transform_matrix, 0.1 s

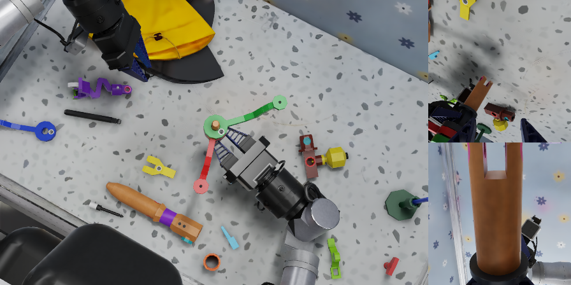R 401 18 172, 26 96 0, -96 26 0, 22. L 430 194 226, -19 -50 -85, 86 33 -39, 37. Camera 191 -101 1317, 16 9 -98, 48 -87 0
right matrix: -0.002 -0.965 0.263 0.401 0.004 0.263 0.965 0.018 -1.000 0.003 0.003 0.172; gripper: 0.022
left matrix: -0.476 0.858 -0.192 0.430 0.801 0.333 -0.497 0.194 -0.363 -0.391 -0.846 0.226; gripper: 0.037

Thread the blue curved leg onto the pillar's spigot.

right matrix: -0.002 -0.965 0.264 0.401 0.005 0.264 0.965 0.018 -1.000 0.003 0.004 0.172; gripper: 0.000
left matrix: -0.469 0.869 -0.159 0.417 0.781 0.323 -0.535 0.227 -0.414 -0.375 -0.830 0.214; gripper: 0.038
